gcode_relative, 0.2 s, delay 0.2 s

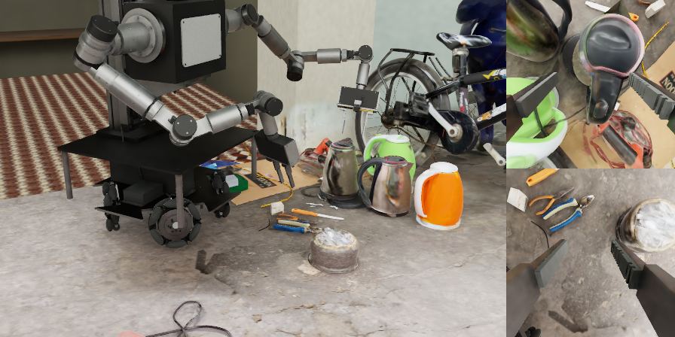R 441 72 235, 15 31 -94, 91 -41 1, 46. L 469 621 266, 0 -35 -94, -95 -28 11, 76. Base. Camera 1186 -1515 919, -45 82 -34, 88 48 0

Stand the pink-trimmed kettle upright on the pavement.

T1 G91 G1 X0.0 Y0.0 Z0.0 A0.0 B0.0 C0.0 S46.5
T2 G91 G1 X-9.9 Y14.4 Z-2.4 A-1.4 B-2.3 C-2.4 S76.3
